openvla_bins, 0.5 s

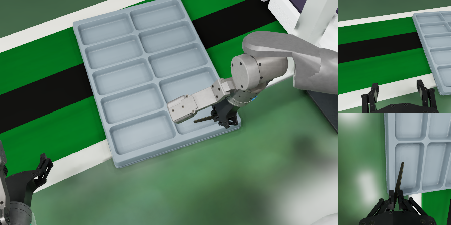R 108 7 834, -16 32 94, -36 -90 24, 8. L -284 102 712, -22 -46 86, 96 -28 10, 72. Camera 873, 0 -47 -88

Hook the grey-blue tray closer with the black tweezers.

163 125 142 138 111 195 0 128 128 128 128 128 128 255
